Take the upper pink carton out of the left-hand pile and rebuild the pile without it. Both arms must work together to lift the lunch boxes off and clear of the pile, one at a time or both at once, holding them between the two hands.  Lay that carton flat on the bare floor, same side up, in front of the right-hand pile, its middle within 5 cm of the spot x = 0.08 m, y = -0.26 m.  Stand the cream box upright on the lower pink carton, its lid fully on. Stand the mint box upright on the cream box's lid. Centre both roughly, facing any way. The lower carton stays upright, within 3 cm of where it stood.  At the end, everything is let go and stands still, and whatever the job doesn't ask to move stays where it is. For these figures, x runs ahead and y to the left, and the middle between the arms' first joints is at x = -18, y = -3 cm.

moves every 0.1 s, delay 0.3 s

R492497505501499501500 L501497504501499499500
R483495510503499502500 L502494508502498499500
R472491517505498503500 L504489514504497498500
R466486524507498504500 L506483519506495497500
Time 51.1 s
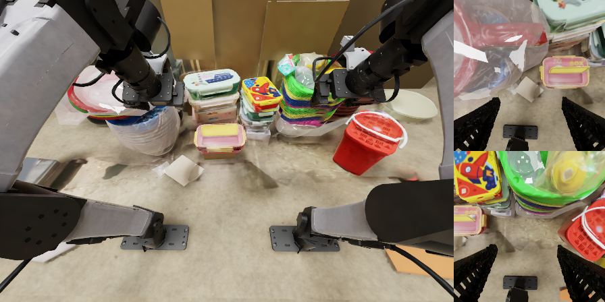C552 R568560338499587549600501500094 L454564339497589546600502502094

R474486522507500503500 L505482517507495497500
R475483525509501504500 L505481518507495497500
R473481526510502504500 L504482520508494498500
R467479530511501505500 L505480524509493498500
R476481525510501504500 L503484518507494499500
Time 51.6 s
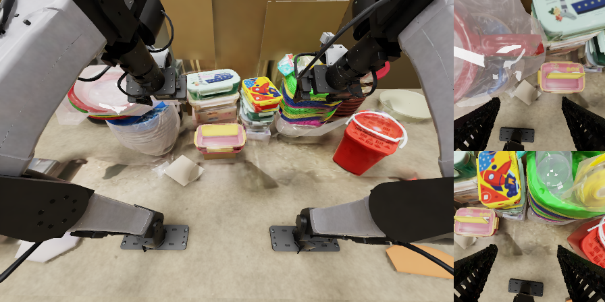C552 R556560344492586551600505507094 L456562344498588548600499506094

R478482527510502504500 L501483520508494499500
R476481529510502504500 L500482522509493499500
R468479534512500505500 L501480526510492498500
R466480537512499506500 L502481530510492498500
R468480538513500506500 L502481531510491498500
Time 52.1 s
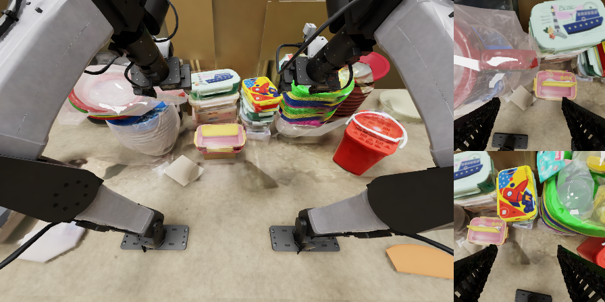C552 R545557352487582556599509511094 L459558350499586552599495510094

R469478537513500506500 L502482530510492498500
R469478538513499507500 L502483531511491498500
R469478540514499507500 L501483531511491498500
R471479539513499507500 L501483531511491499500
R470480540514498508500 L501483533511491498500
